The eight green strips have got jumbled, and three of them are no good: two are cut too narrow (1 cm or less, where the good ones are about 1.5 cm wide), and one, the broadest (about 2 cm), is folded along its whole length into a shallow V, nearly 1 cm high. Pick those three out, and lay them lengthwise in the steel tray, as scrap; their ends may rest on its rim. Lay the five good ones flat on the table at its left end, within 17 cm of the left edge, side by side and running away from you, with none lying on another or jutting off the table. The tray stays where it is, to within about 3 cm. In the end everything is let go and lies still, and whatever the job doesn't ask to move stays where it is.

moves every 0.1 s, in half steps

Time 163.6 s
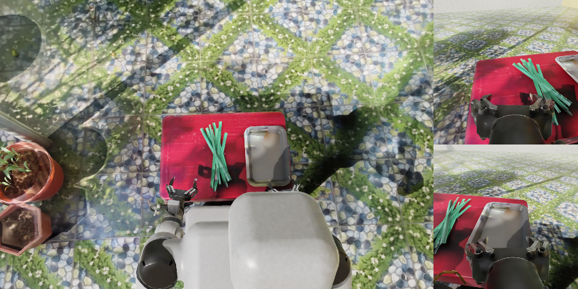C573 R570836319487558580598498518088e600757177 L466836319510558581599500487089e442760176

R479504515492500498494
R457508529485500498494
R439500546486500499490
R439504546483500499493e491572566
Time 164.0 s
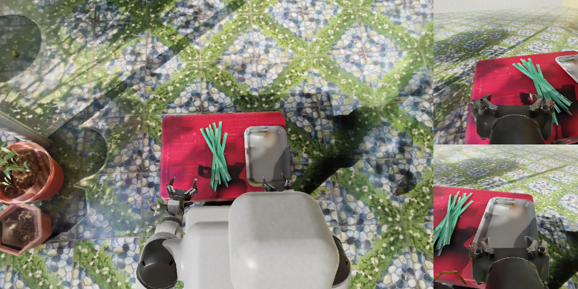C573 R562839324488568573598498518079e598767186 L466836319510558581599500487089e442760176

R438504545483500499489e493572577
R438502545485500498492
R437504543483500499489
R442508542481496493493e639524722
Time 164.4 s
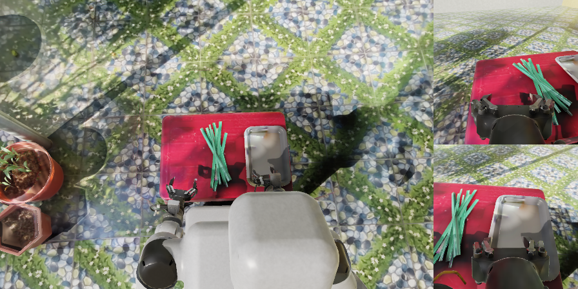C573 R552840331489576565599500516069e610778207 L466836319510558581599500487089e442760176

R440510544481496493490e578520713
R440508548482496494493
R443508549484498496489
R444508546482498497492e478510645
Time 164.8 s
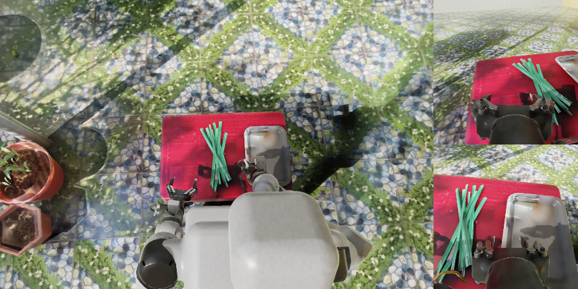C573 R540842339491585553599500517057e617782244 L466836319510558581599500487089e442760176

R445510545481498495489e472502639
R447508548482500494493
R444510546484500496490
R444512543482500497493e449488608
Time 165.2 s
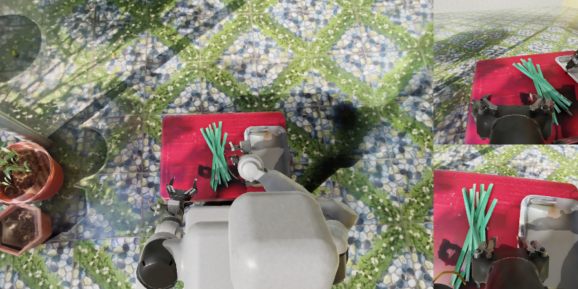C573 R526844347493592538598501517044e607783271 L466836319510558581599500487089e442760176

R447512544481500495489e446480608
R449510547482502494492
R448512546482502494490
R449514543482500494494e441464592
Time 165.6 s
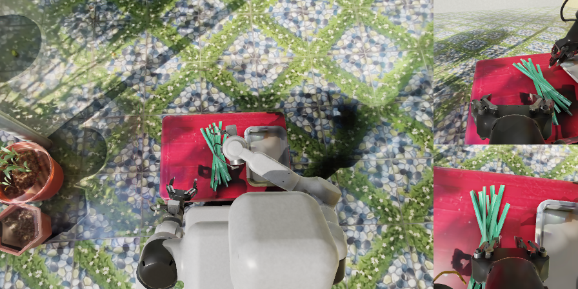C573 R514846355495597525599501517032e595779289 L466836319510558581599500487089e442760176

R453512545482500494491e444452593
R454512547485502495494
R474510530492502498500
R476512522491500496493e469460549
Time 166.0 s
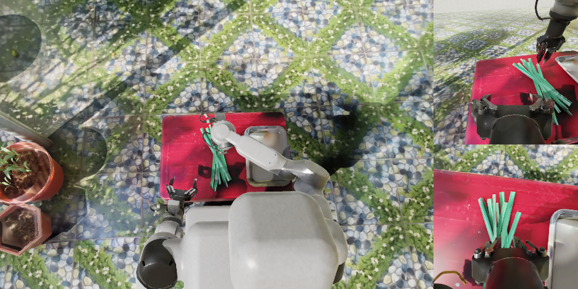C573 R506848362497599516599501517024e584772302 L466836319510558581599500487089e442760176

R473514521488500496493e463450558
R469504533491500496495
R488508519495502499500
R490508515
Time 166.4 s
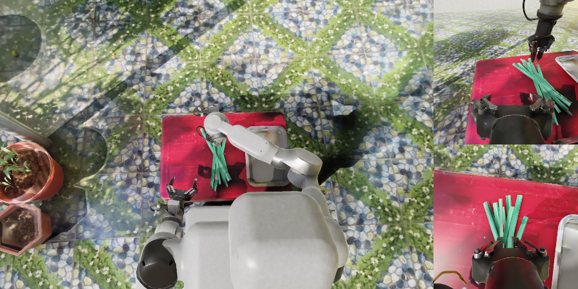C573 R501849366498599510599500516019e578764311 L466836319510558581599500487089e442760176

R487510513499498498500e488464531
R482506513e487456536
R494502518
R492506510
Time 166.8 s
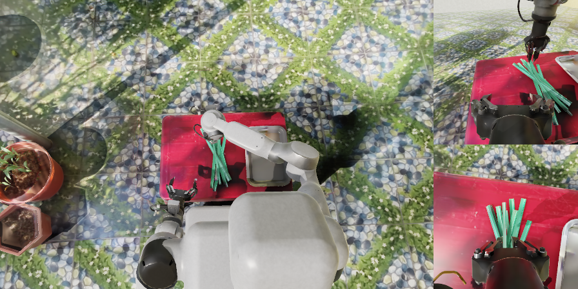C573 R498850368498599510598500517019e575759315 L466836319510558581599500487089e442760176

R488506507e489472521
R489506509e489462525
R495502515
R497502507
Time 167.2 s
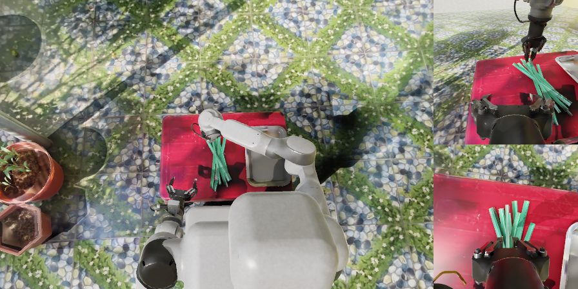C573 R496851370498599510598500517019e573755318 L466836319510558581599500487089e442760176

Re499490505
Re501490506
hold
hold
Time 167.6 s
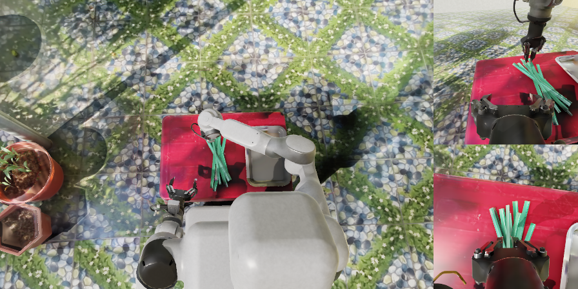C573 R496851370499599510598500518019e572754319 L466836319510558581599500487089e442760176

hold
R502520499
R504536500
R507538496
R503526498e495482510
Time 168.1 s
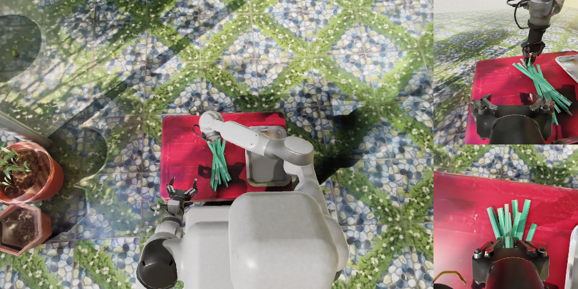C573 R496857369498600510599500517019e571755318 L466836319510558581599500487089e442760176

R499516498e495474515
R503508505
R503508501
R500508500
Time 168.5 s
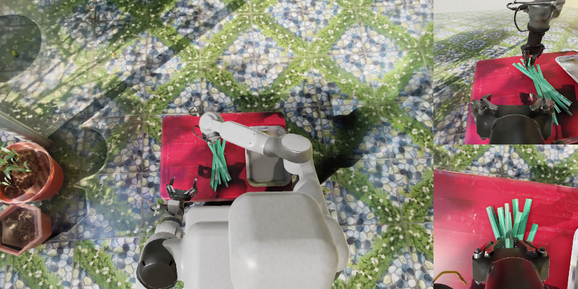C573 R496858370498599510598500517019e570752320 L466836319510558581599500487089e442760176

R499506498500498500494e497486507
R499504498500498500494e498486508
R502498503502498499490
R498500501500500500492
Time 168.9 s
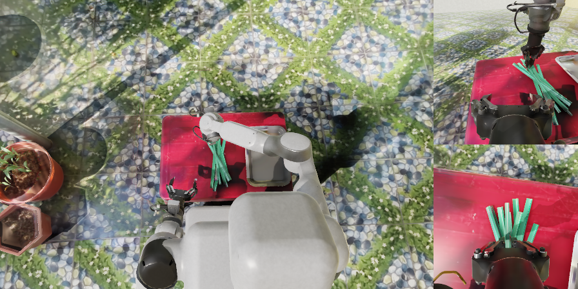C573 R496859370498599510598500518010e570750320 L466836319510558581599500487089e442760176

R497500499500500500493
R499500498500500500495
R499500498500500500495
R500500500500500500495
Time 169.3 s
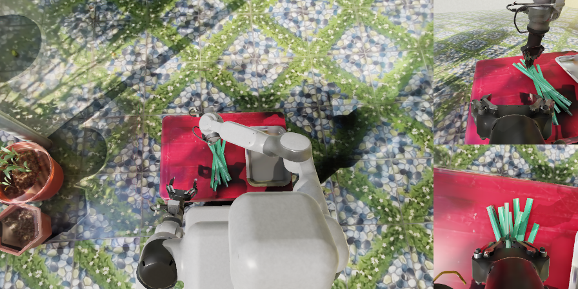C573 R496859369498599510598500518008e570750321 L466836319510558581599500487089e442760176

R501476502500500500504
R501452502
R498424504
R496412500
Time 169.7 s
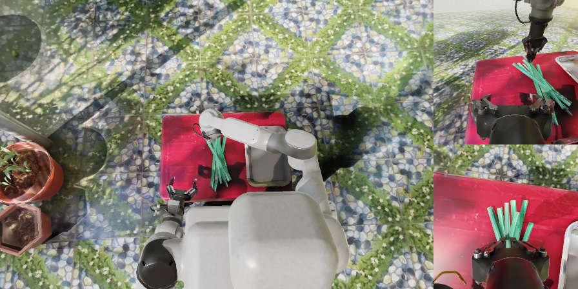C573 R497849369499600510598499518008e573747322 L466836319510558581599500487089e442760176

R494442501
R494480501e505480509
Re500490504
hold
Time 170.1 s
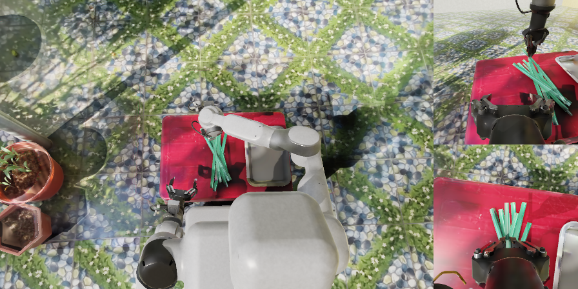C573 R496844370498599510598500518008e575743324 L466836319510558581599500487089e442760176

hold
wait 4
R527500498
R553500498500504500500
R573500500
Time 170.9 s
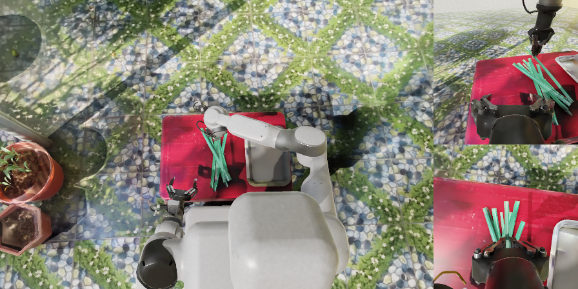C573 R503844370499599510599500516008e581742324 L466836319510558581599500487089e442760176

R568498496500504500500
R567498495e561478496
R568498496500504500500e561474496
R572498499
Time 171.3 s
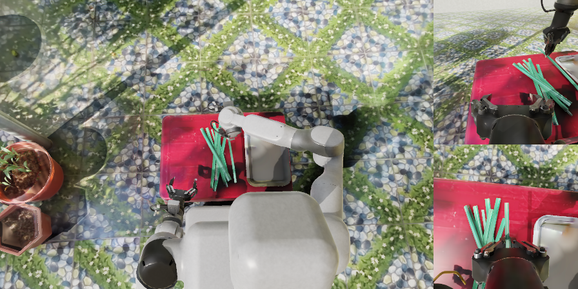C573 R517844369499599510599500513008e593739322 L466836319510558581599500487089e442760176

R570500495500504500500
R570500495
R570500495500504500500
R571500497
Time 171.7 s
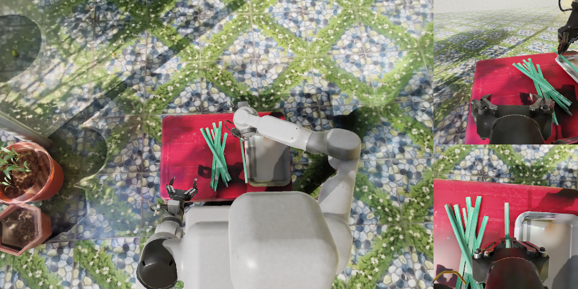C573 R531844369499599510599500511008e605737319 L466836319510558581599500487089e442760176

R571500497500504500500e550470486
R570500495e548466487
R572498496500504500500
R572500496
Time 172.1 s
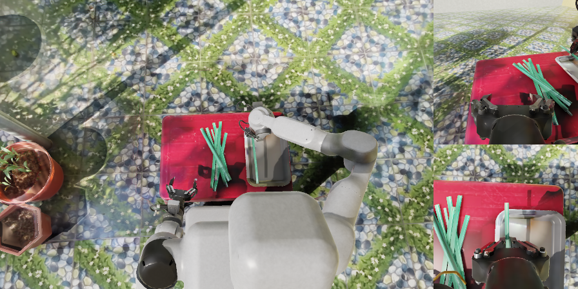C573 R546844368499599511600500508008e615732315 L466836319510558581599500487089e442760176

R572500496500504500500
R570500495
R571500494499504498500e538470482
R570508495e532472483
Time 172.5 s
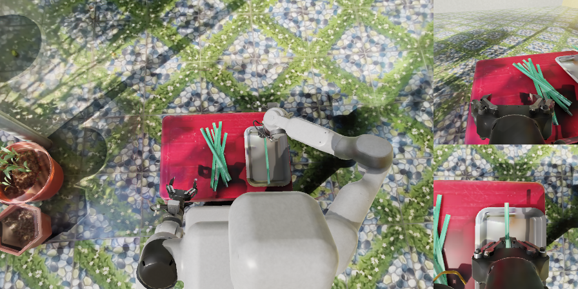C573 R559844368500599511600500505008e623729310 L466836319510558581599500487089e442760176

R564514498500504500500
R542512496
R523526495
R511536498e490496511
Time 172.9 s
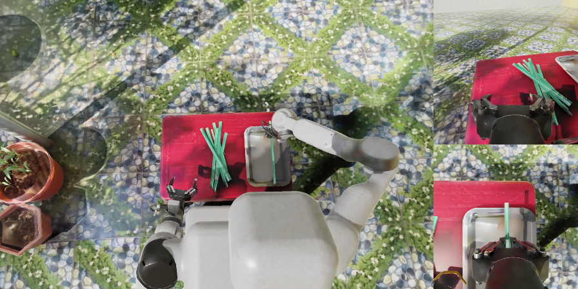C573 R566848368499599511600500504008e626728308 L466836319510558581599500487089e442760176

R516540495e487494513
R514526501
R508520502
R503520498
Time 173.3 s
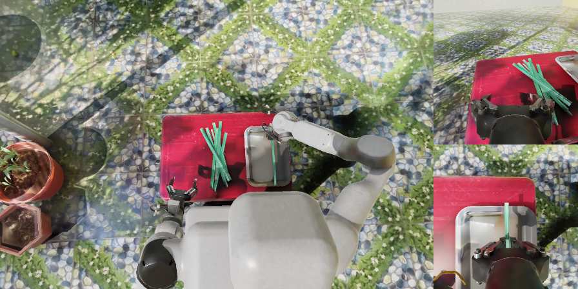C573 R568853368499599511600500504008e624728310 L466836319510558581599500487089e442760176

R503520498e487492513
R503518498e486488516
R505514501
R503516501
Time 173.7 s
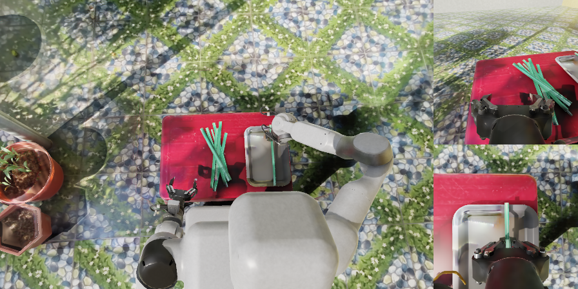C573 R568857368499599511600500504008e622727312 L466836319510558581599500487089e442760176

R503514501
R503508498500500500514
R504504500500500500511e491482512
R503502498500500500508e491482512
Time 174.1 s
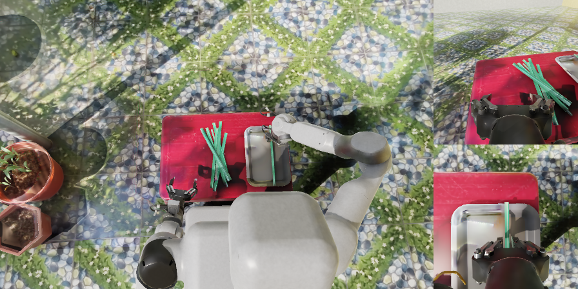C573 R568858367499599511600500504018e621726313 L466836319510558581599500487089e442760176

hold
hold
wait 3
R495478496
R489454493
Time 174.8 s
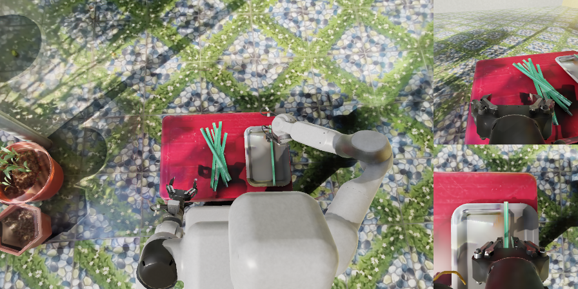C573 R568856367500599510600500504019e621724313 L466836319510558581599500487089e442760176

R466460483499494498500
R447476471497488499500
R437492461497486502500
R442496463498488501500
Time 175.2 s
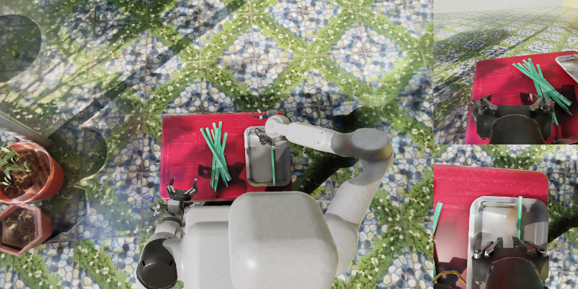C573 R559851361500600509599499510019e619722315 L466836319510558581599500487089e442760176

R442500463497488499500e469494521
R438502460496486500500e465494523
R443500464497486499500
R445500463497488499500
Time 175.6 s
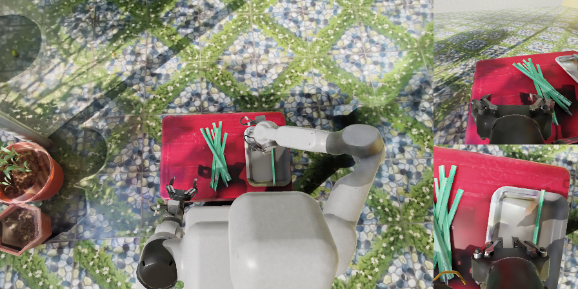C573 R548851354499600507598499519019e613722318 L466836319510558581599500487089e442760176

R443500460497488499505
R443502460497488499505
R441500461497488499505
R440500464497488499500
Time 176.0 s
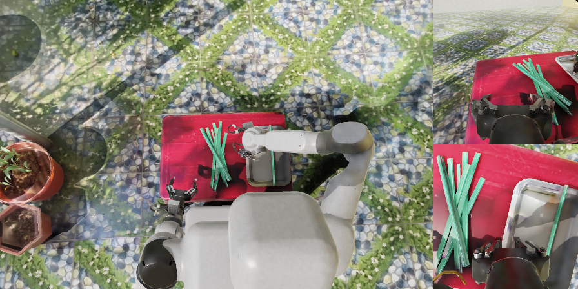C573 R537851346500600505596499528024e607723322 L466836319510558581599500487089e442760176

R440500464497488499500
R442502463497488499500
R441502461496488500500
R441500461496488500500
